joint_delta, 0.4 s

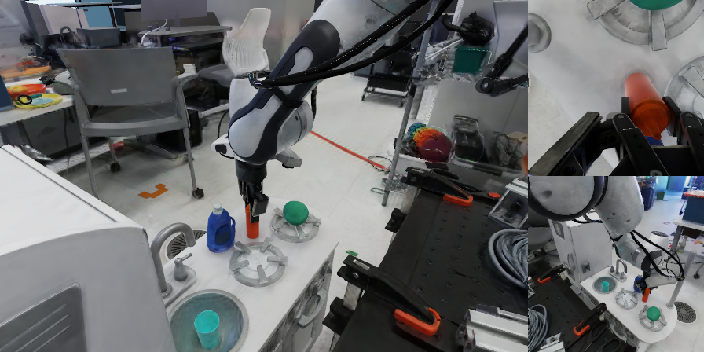R joints -11 81 6 -66 -11 147 -61, 689 -67 71, 0 1 -100, -87 49 0, 36. Camera 274 401 558, 54 -67 -52, -78 -63 0

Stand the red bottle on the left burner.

R499501499502500500490464
